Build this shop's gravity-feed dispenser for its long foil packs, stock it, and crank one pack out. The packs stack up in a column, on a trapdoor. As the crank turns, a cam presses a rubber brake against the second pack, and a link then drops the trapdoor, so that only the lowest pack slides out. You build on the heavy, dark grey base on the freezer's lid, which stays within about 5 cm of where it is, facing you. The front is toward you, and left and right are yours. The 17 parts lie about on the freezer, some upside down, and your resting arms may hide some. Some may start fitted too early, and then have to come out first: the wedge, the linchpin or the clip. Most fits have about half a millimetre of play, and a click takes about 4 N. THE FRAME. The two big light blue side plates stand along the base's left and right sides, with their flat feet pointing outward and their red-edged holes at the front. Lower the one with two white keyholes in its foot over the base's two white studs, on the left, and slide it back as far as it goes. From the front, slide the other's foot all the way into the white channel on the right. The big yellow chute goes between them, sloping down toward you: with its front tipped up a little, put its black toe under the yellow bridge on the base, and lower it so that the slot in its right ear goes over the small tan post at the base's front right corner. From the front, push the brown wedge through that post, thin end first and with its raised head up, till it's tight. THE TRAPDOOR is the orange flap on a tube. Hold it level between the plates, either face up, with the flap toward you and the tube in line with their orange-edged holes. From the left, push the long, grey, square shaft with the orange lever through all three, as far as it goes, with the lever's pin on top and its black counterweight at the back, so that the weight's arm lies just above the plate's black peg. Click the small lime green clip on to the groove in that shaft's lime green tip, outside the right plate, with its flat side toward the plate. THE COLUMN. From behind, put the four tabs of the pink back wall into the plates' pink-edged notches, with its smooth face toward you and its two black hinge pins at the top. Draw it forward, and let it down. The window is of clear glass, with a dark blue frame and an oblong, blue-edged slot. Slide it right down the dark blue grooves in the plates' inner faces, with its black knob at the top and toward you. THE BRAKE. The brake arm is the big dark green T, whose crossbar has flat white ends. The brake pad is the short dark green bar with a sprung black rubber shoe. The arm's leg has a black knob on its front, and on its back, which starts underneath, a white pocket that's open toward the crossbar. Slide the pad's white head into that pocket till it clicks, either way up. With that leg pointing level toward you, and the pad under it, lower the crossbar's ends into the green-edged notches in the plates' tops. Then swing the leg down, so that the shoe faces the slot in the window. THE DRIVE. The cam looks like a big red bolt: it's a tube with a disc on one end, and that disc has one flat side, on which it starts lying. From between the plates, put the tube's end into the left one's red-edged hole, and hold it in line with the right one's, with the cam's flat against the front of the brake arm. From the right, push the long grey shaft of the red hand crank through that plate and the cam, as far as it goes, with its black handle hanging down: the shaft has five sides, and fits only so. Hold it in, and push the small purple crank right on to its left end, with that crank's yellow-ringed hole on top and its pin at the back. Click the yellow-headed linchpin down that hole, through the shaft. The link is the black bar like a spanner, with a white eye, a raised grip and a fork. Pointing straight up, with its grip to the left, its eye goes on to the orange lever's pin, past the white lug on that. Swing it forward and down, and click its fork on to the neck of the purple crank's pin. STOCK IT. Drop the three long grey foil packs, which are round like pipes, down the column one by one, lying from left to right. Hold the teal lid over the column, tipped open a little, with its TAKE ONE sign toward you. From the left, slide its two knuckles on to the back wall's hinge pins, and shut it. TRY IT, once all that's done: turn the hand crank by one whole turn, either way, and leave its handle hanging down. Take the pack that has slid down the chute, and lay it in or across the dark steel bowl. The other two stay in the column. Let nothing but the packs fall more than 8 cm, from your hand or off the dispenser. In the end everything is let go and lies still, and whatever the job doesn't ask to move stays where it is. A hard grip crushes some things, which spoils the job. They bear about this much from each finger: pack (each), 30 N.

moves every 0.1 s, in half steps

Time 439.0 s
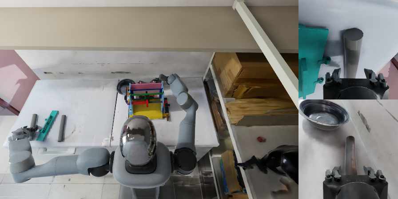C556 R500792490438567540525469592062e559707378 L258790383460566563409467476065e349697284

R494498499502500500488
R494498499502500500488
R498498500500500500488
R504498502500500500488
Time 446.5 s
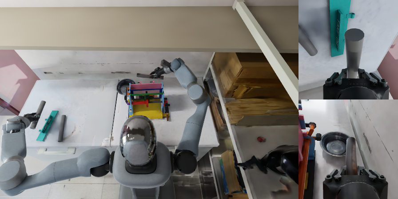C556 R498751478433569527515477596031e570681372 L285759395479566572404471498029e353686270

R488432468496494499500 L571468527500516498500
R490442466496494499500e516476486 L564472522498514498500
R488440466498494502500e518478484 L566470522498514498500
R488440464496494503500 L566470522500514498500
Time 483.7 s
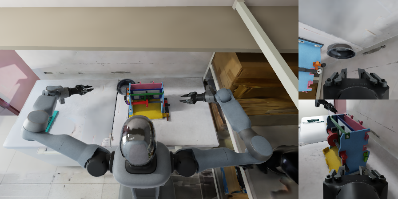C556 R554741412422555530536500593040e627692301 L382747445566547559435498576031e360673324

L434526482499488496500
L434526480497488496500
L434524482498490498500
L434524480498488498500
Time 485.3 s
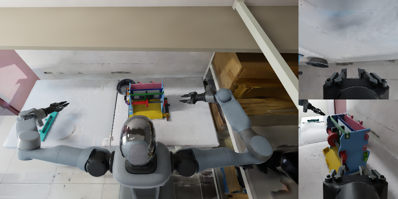C556 R554741412422555530536500593040e627692301 L330764421547545576414507550031e351690306

L441516460498488498500
L442512462498488498500
L441512460498488498500
L443514457498488498500
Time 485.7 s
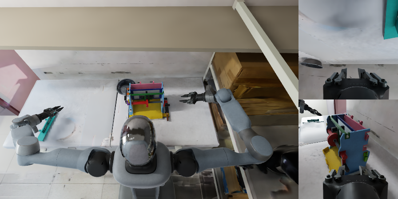C556 R554741412422555530536500593040e627692301 L319767413542545579410510542031e349694301

L441512458500486500500
L445512457500486500500
L447510455498488500500
L447512453498490500500
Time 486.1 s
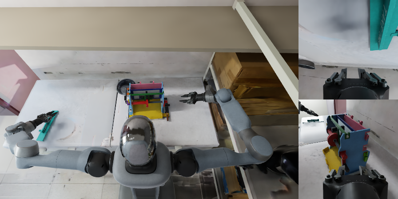C556 R554741412422555530536500593040e627692301 L308770403535545582406511534031e349695298

L445510453498488500500
L446516449498486500500
L450516447496488501500
L454516448496488501500
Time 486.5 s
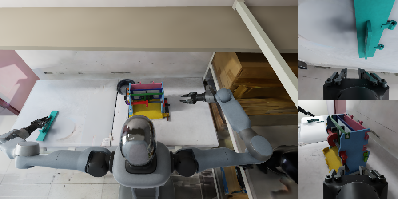C556 R554741412422555530536500593040e627692301 L298773394528546584404512525031e349696298

L458520448496488501500
L464522449496490501500
L478512469498494500500
L483514474496496499500
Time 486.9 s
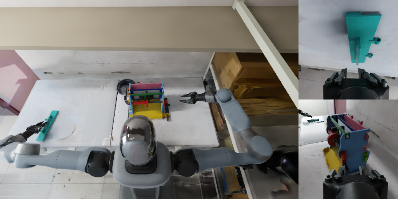C556 R554741412422555530536500593040e627692301 L291777385522548585402512518031e349696298

L483516472498494500500
L485518472498494500500
L493520477496496499500
L492514483
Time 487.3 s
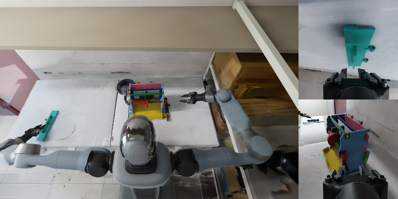C556 R554741412422555530536500593040e627692301 L288780380519549585402513514031e349696297

L494510485498498500500
L493506489
L495506489498498500500
L495506489
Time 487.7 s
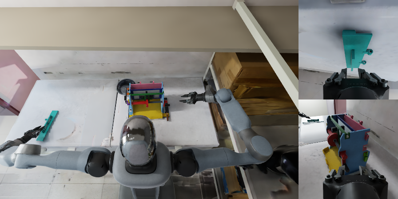C556 R554741412422555530536500593040e627692301 L287781378518549585402513513031e349697297

L496510487498498500500
L497506492
L499504494
L500502498
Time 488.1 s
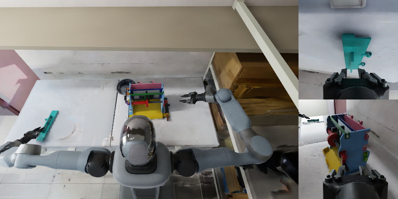C556 R554741412422555530536500593040e627692301 L286782376517550585402513512031e349698297

hold
hold
L505518525
L510534546
L505514541
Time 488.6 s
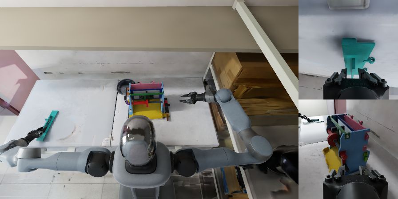C556 R554741412422555530536500593040e627692301 L288788380518551584402514512031e349702294

L501502536
L501508536e501524490
L503504527
L498498518
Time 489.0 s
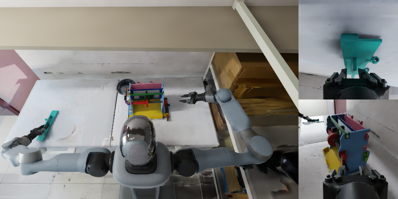C556 R554741412422555530536500593040e627692301 L289789386517550585402513512031e349707293

L497502512
L499500510e500500498
L499498506
L498498502500498502470
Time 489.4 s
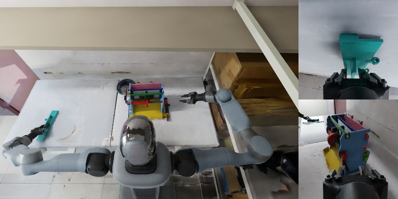C556 R554741412422555530536500593040e627692301 L289790387517550585402513512025e349708293

L498494502500498502470
L502500500498500500481
L500502500500500500494e501510494
L500502500500500500494
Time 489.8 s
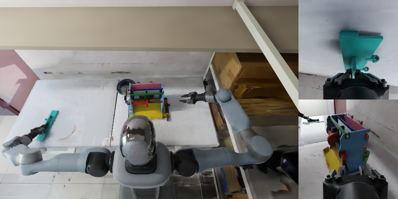C556 R554741412422555530536500593040e627692301 L289789387516550585401513512007e349707293

L498502498500500500494
L500498498
L498494498
L500484498
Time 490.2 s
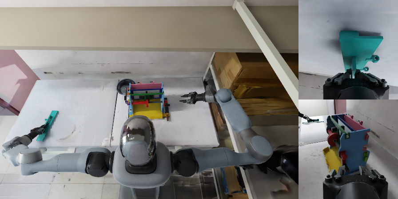C556 R554741412422555530536500593040e627692301 L289788387516549586401513511007e349706293

L500470500
L502468500
L506474501
L508488501
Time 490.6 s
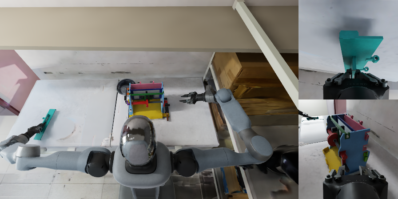C556 R554741412422555530536500593040e627692301 L288782387515549586401513510007e349698296

L508498503
L508502503
L505500505
L505500505
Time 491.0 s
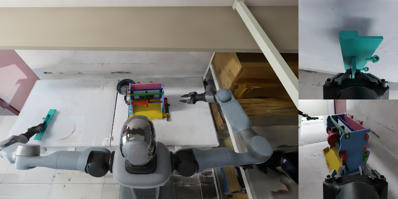C556 R554741412422555530536500593040e627692301 L288782386516550585401513511007e349697297

L503500504
L501498504
hold
hold
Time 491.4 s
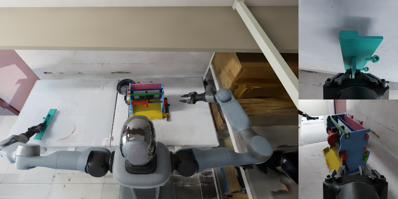C556 R554741412422555530536500593040e627692301 L289782387516550585401512512007e349697297

hold
hold
hold
L518490514498504498494
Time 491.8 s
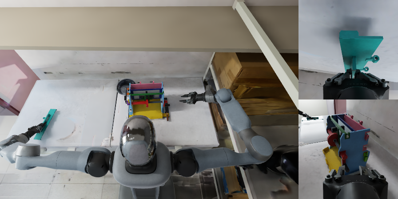C556 R554741412422555530536500593040e627692301 L289782387517550585402513512007e349697297

L539482529498510498494
L554474539500516498494
L557472542501516496494
L557470543501514494494
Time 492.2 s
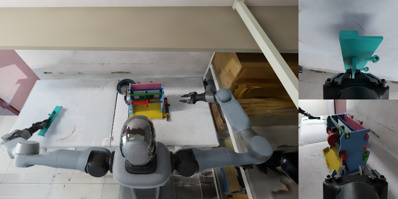C556 R554741412422555530536500593040e627692301 L299778394526551582403515521007e349694299

L535478529501508496494
L537480527500510498494
L550478533500514498494
L561468544501514496494
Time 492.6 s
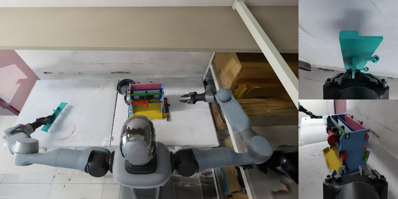C556 R554741412422555530536500593040e627692301 L307774399533550580405517528007e350691300

L537482527501508496494
L539484523500510498494
L549482528498512498494
L562470538499514496494
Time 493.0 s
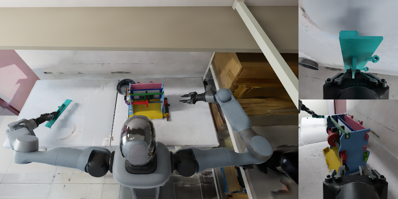C556 R554741412422555530536500593040e627692301 L316770405540550577408519535007e350689302

L539480525500510498494
L540486521500510498494
L551482529498512498494
L562472538501514496494
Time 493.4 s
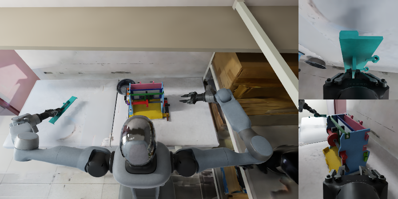C556 R554741412422555530536500593040e627692301 L326765412547549573412521543007e351686305

L539480525500508498494
L540488517498508498494
L553480525498512498494
L564470536500514498494
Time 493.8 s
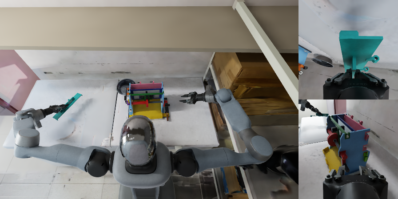C556 R554741412422555530536500593040e627692301 L336761417553548569416523549007e352683308

L540482521500508500494
L540486517500508498494
L551482525498512498494
L566472533500514498494
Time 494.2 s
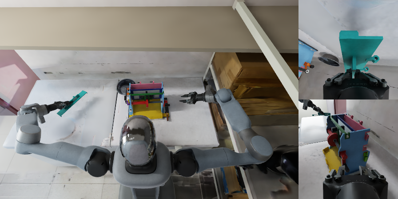C556 R554741412422555530536500593040e627692301 L345757422559548565420524555007e354680312

L542482521500508498494
L540486517500508498494
L552480523500512498494
L567468531500514498494e508488517
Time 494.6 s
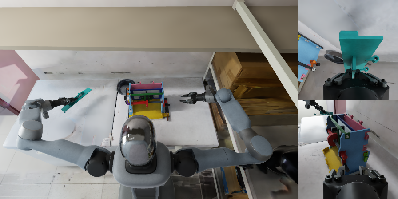C556 R554741412422555530536500593040e627692301 L355753426564547561424525560007e355678316

L542484517500508500494e503496504
L542484515500508498494
L556478521500510498494
L569470529500514498494
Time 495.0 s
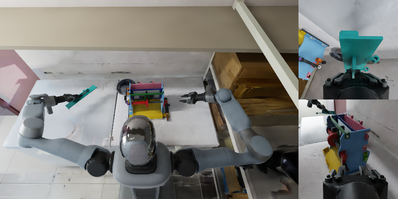C556 R554741412422555530536500593040e627692301 L365749430568546556429526565007e357676318

L542482517500508500494
L541486513500508500494
L554480517500510498494
L570470523500512498494e510490517
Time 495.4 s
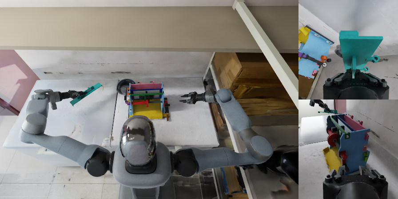C556 R554741412422555530536500593040e627692301 L375745434572546552433526570007e359674322

L543482513500508500494e503498506
L541484511500508498494
L555480515500510498494
L570470521502512498494
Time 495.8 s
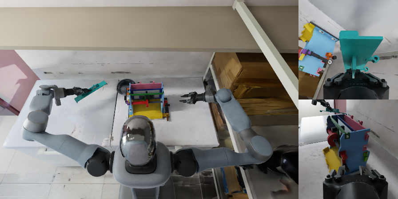C556 R554741412422555530536500593040e627692301 L385740437576545547438526574007e361672325

L545480512500508500494
L541486509500508500494
L555480513500510498494
L570470517500512498494
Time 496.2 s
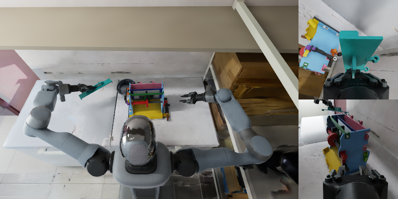C556 R554741412422555530536500593040e627692301 L396736440579544542443527578007e363670329

L545480508500508500494
L544484506500508500494e503500506
L555478509500510498494e507500511
L571468513502512496494
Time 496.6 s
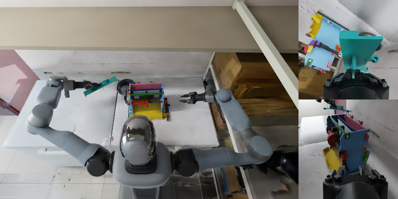C556 R554741412422555530536500593040e627692301 L406732442582544537449527582007e366668332

L543482508500508500494
L544482504500508500494
L556478507500510500494
L571470509502512498494
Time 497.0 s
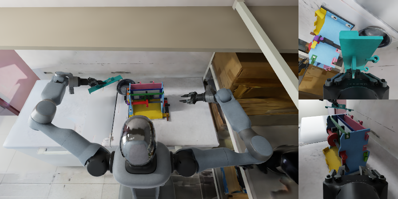C556 R554741412422555530536500593040e627692301 L417727444584543532454526585007e369666335

L546480506502508498494e507500509
L542486501500508500494
L554478503500508500494
L570470505500512498494
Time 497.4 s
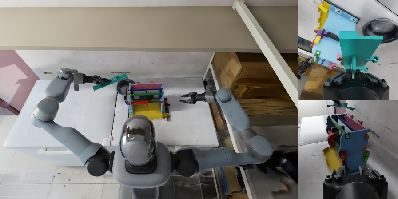C556 R554741412422555530536500593040e627692301 L427723444586543527460526588007e372665338

L546480502500508498494
L542486501500506500494
L555480499500510500494
L575472497502514500494e518494518
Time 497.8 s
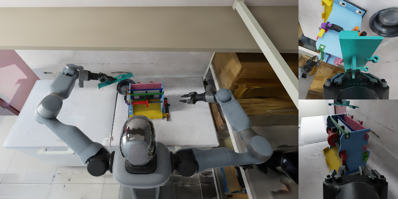C556 R554741412422555530536500593040e627692301 L438719444588542521466526590007e375663342

L546484500502508500494e507502509
L543490495500508500494
L560490491498510502494
L576482489500514502494
